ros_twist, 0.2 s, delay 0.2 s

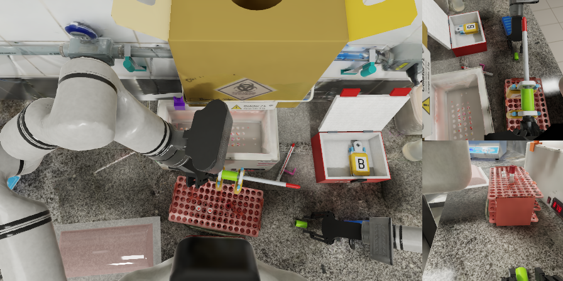R 139 -279 39, 11 79 -60, 99 -14 0, 33. L 246 9 295, -8 -39 -92, -98 20 0, 8. Camera 149 5 845, 29 0 -96, 1 -100 0

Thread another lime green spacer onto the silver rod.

right_twist: {linear: {x: 0.001, y: -0.003, z: -0.036}, angular: {x: 0.00, y: 0.00, z: 0.00}}
right_gripper: {position: 0.032}
left_twist: {linear: {x: 0.000, y: 0.000, z: 0.000}, angular: {x: 0.00, y: 0.00, z: 0.00}}
left_gripper: {position: 0.000}
